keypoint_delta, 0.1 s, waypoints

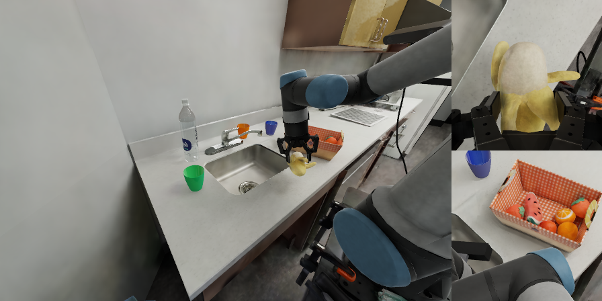R 273 329 493, 24 96 -10, 90 -26 -34, 55. Camera 437, 0 51 86, 100 0 0

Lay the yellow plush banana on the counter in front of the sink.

R495552492534490488465510514
